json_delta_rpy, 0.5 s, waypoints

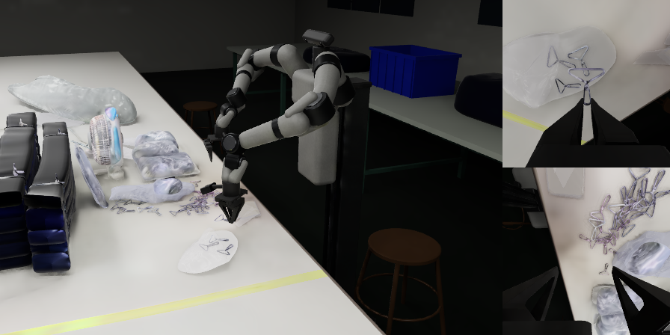R 306 -189 152, 0 -1 -100, 100 -3 0, 89. L 400 232 89, -2 0 -100, -77 -64 1, 12. Camera 857 1705 830, -31 -89 -34, -94 33 0

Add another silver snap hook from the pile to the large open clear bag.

{"left": {"position": {"x": 2.1, "y": -2.4, "z": -56.5}, "rotation": {"roll": -0.2, "pitch": 0.0, "yaw": -0.1}, "grip": 0.00}}
